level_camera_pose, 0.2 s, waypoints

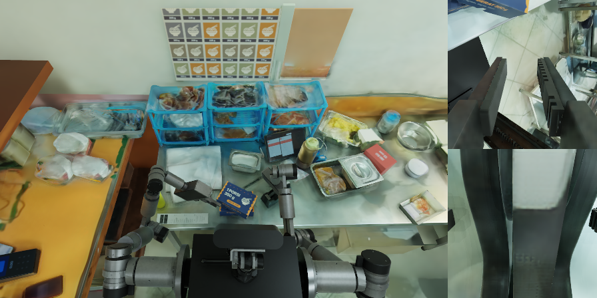R 256 1241 557, 19 97 13, 57 0 -82, 92. L -49 1065 422, 71 69 -17, 66 -72 -22, 21. Camera 1284, -1 83 56, 100 1 0
R564810389519597513557500418092 L488766355571569483566428478021

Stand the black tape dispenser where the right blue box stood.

R564811389519597512556499417092 L488767355569570482566428479022
